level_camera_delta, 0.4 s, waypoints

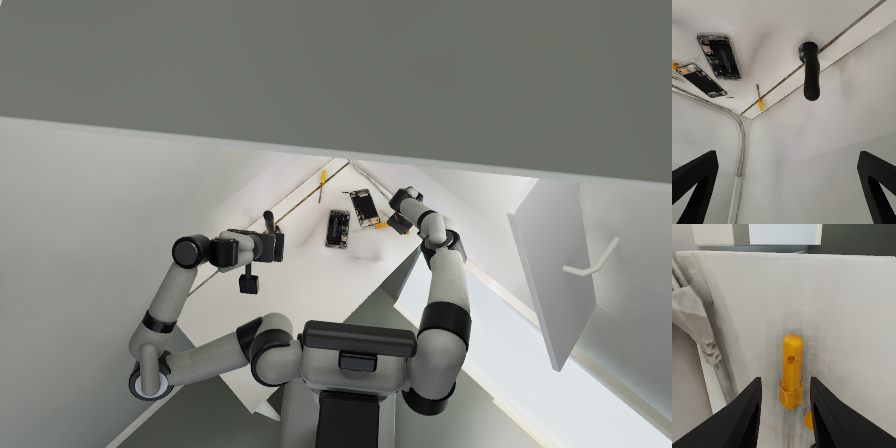R 253 1209 645, 16 97 16, -67 23 -70, 30. L -168 926 443, 10 84 54, -99 4 11, 89. Camera 1245, 2 88 47, 100 -2 0

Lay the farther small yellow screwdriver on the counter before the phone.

R499518498499500499499 L500500500500500500499
